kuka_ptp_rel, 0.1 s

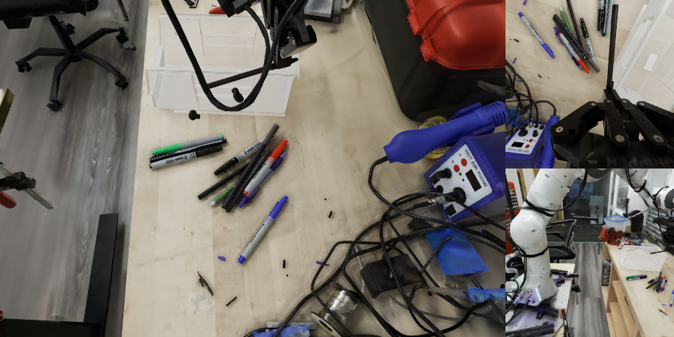R joints 17 34 -5 -84 2 120 -4, 702 157 189, 3 -2 -100, -27 96 -3, 7. Camera 623 -206 546, 5 46 -89, 100 -9 1

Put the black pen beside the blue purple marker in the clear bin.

PTP_REL {A1 2.05, A2 0.11, A3 -0.48, A4 -0.26, A5 0.04, A6 0.47, A7 6.09}
GRIP(0.2)
